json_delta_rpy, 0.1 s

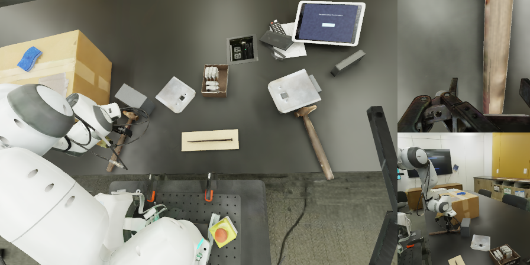R 423 358 36, -3 -1 -100, 32 95 -2, 77. Camera 147 -203 954, 28 20 -94, 3 -98 -20

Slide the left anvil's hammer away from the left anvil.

{"arm": {"position": {"x": 0.4, "y": 0.3, "z": -2.6}, "grip": 0.86}}
